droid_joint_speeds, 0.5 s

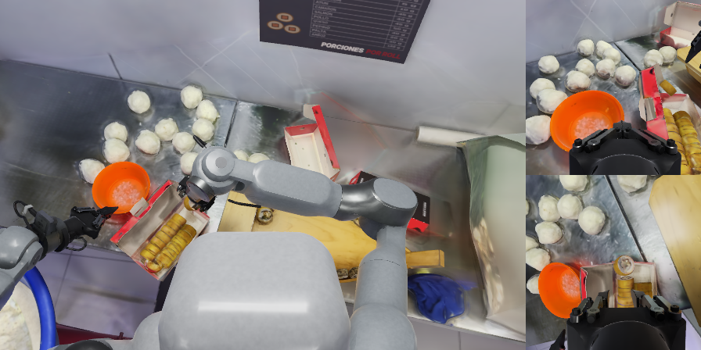R joints 5 74 -43 101 155 27 81, 417 153 176, 18 35 -92, -55 -74 -39, 36. L joints 144 -12 -86 -112 -59 13 21, 409 345 146, 61 -46 -64, -60 -80 0, 0. Camera -22 -46 1253, 43 1 -90, 0 -100 -1

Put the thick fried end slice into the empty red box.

[0.00, -0.15, -0.09, 0.12, -0.09, -0.52, -0.19, 0.35, 0.00, 0.00, 0.00, 0.00, 0.00, 0.00, 0.00, 1.00]
